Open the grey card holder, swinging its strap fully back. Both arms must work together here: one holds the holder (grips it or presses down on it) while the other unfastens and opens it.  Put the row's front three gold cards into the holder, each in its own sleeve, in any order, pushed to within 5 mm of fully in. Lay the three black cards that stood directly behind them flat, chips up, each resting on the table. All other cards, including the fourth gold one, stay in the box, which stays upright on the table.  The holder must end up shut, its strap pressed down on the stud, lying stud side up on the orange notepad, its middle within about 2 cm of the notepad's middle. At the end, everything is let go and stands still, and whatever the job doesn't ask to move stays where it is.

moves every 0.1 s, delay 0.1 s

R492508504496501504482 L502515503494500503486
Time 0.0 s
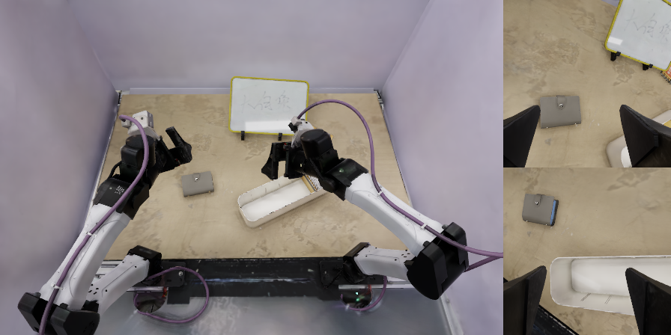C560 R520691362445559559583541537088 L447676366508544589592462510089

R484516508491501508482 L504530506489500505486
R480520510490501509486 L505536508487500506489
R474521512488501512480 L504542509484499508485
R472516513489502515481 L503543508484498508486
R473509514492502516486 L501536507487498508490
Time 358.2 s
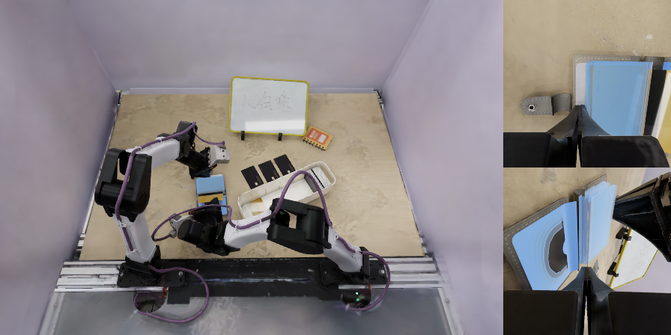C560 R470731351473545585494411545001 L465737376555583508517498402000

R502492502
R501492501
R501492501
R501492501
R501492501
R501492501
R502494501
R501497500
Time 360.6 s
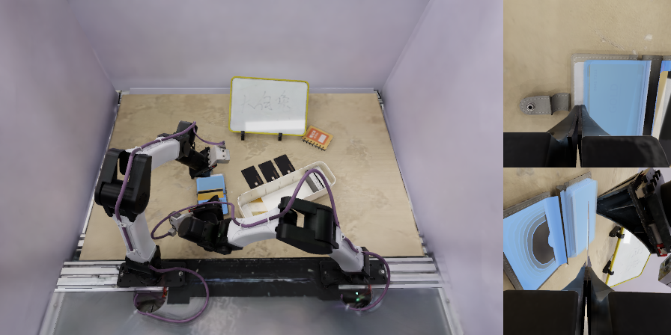C560 R471725351471545585496411545000 L465737376555583508517498402000

R501504495500501497500
R500503495
R500503495
R500503495
R499502495
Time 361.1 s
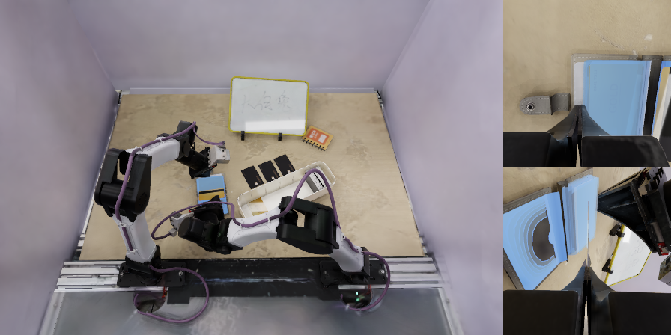C560 R472725351473545585494411546001 L465737376555583508517498402000

R497502496
R497502496
R498504498
R501506499
R501506500
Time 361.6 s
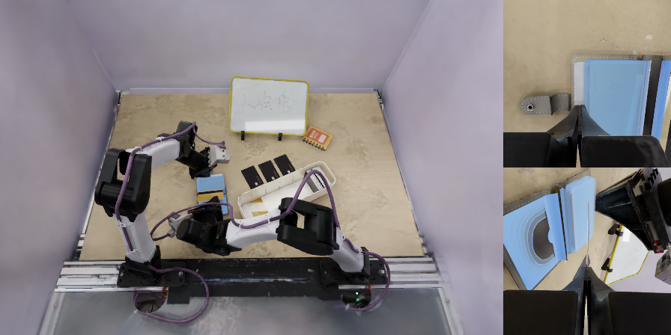C560 R471724349473545585495411545001 L465737376555583508517498402000

R501506501
R501506501
R501506501
R501505500
R501503501
R500501501
hold
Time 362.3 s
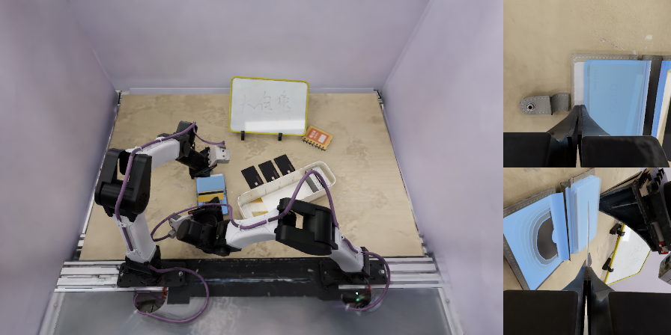C560 R471726349473545585494411545001 L465737376555583508517498402000

hold
R500501504
R500501508
R500501508
R499502509
R498504510
R498504511
R498506509
R497506506
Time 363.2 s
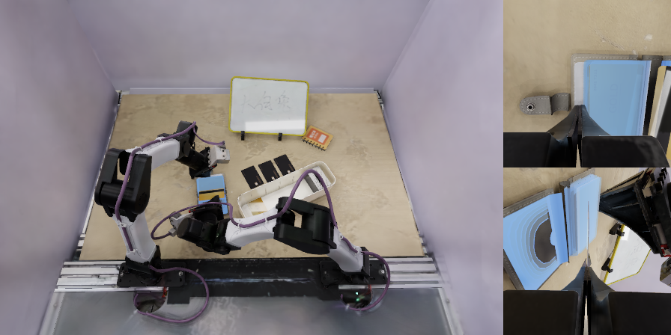C560 R471727351474545586493411545001 L465737376555583508517498402000

R496506504
R497506503
R497505502
R498504502
R498504502
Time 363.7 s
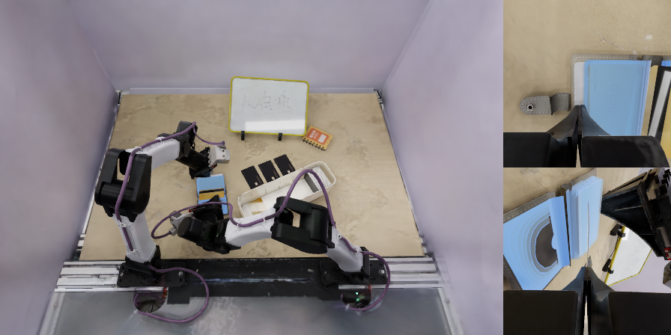C560 R471728352474544586494411544001 L465737376555583508517498402000

R498503502
R499504502
R499504502
R499504502
R500504501
R501504500
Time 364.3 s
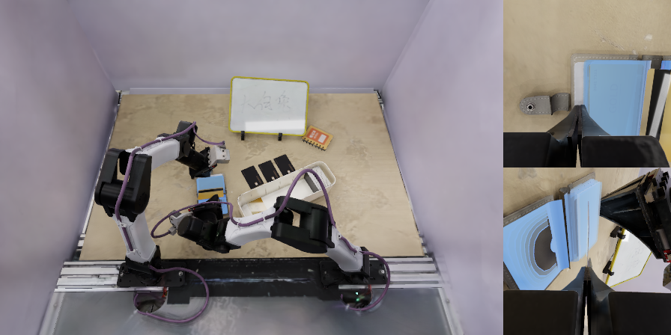C560 R470728353473544585494411545001 L465737376555583508517498402000

R501503499
R502503499
R501501499
R501501500
hold
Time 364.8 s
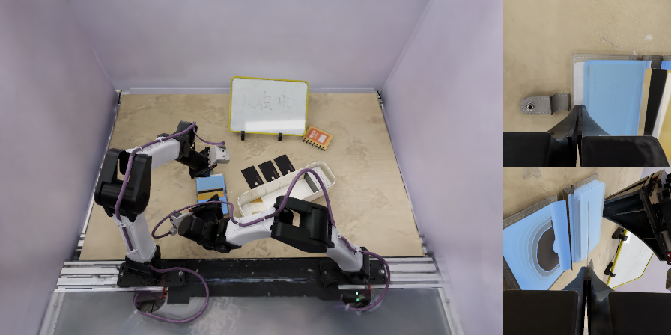C560 R470729352473545585494411545001 L465737376555583508517498402000

hold
R501501500
R502503500
R502504500
R501505500
R500505501
R499505501
R500504501
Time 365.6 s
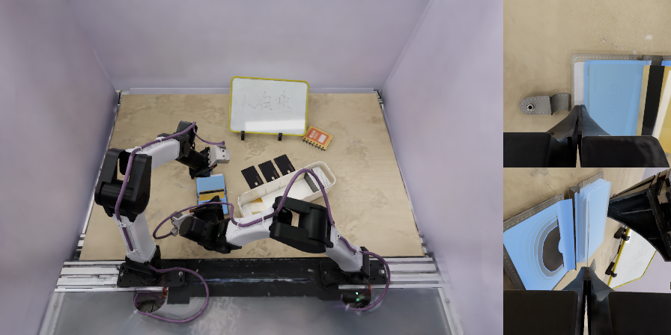C560 R471730352473545585493411545001 L465737376555583508517498402000

R500503500
R501503500
R501503500
R501502500
R501503500
R501502500
R501502500
R501502500
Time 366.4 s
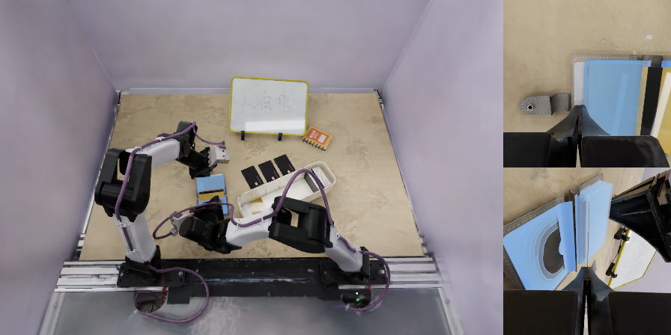C560 R470731353473545585494411545001 L465737376555583508517498402000

R501502500
R501502500
R501502500
R501502500
R501502500
R501502500
R501502500
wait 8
R501502501
R501502502
R501502504
R501502506
R501502508
R500502510501500500500
R500502511502500500500
R500502512503500500500
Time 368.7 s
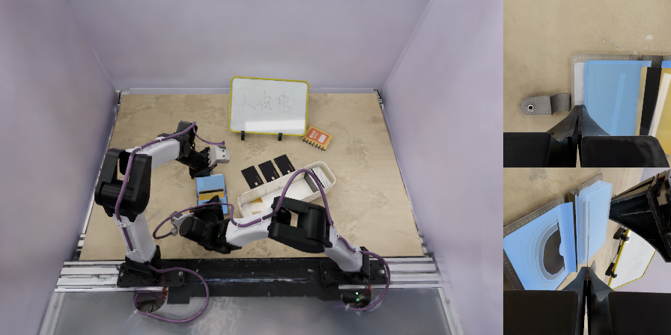C560 R470731353473544586494410544001 L465737377555583508517498402000

R501502512504499500500
R501502513504499499500 L500500498
R501501514504499499500 L500500498
R500501515505500500500 L499500497
R500500514503500500500 L499501497
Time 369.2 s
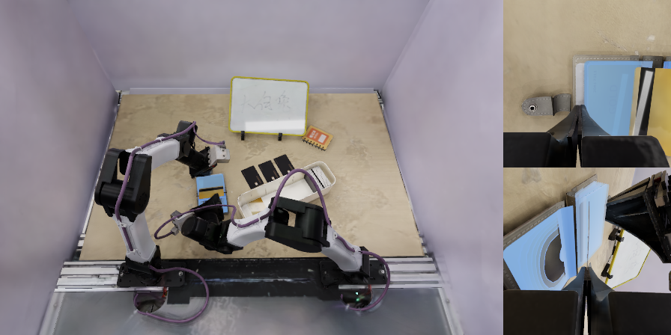C560 R470731355472539588494408539001 L465737377555583509517499401000

R500499511 L500500498
R500498511 L500500498
R500497511 L500500498
R500496511
R500496511
